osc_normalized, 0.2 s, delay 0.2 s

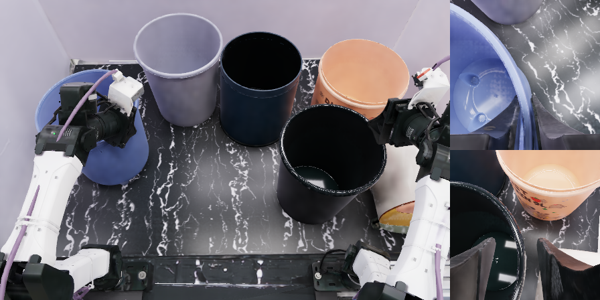R 276 -336 314, 88 21 -43, 19 -98 -9, 45. L 301 246 246, 68 -39 -62, -55 -83 -8, 10. Camera -182 14 958, 51 0 -86, 1 -100 0

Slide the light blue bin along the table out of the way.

[0.000, 0.000, 0.000, 0.000, 0.000, 0.000, -0.01, 0.050, 0.159, -0.001, -0.009, 0.001, -0.039, 1.00]
